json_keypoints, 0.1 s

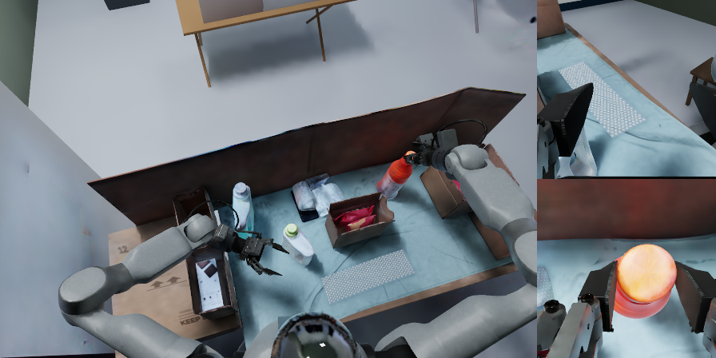R 658 -478 290, 57 9 -82, 18 -98 2, 42. L 292 18 269, -36 -89 -27, -93 37 0, 74. Camera 57 55 1307, 47 0 -88, -5 -100 -2
{"right": {"points": [589.9, -488.6, 388.3, 652.8, -447.8, 289.7, 663.7, -508.6, 290.8]}, "left": {"points": [334.9, 125.8, 301.3, 248.3, 36.0, 268.9, 336.0, 1.0, 268.9]}}

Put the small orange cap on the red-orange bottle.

{"right": {"points": [585.0, -476.6, 383.8, 652.2, -462.4, 284.9, 653.8, -482.3, 285.1]}, "left": {"points": [335.0, 125.8, 301.5, 247.9, 36.1, 269.1, 336.6, 0.8, 269.1]}}
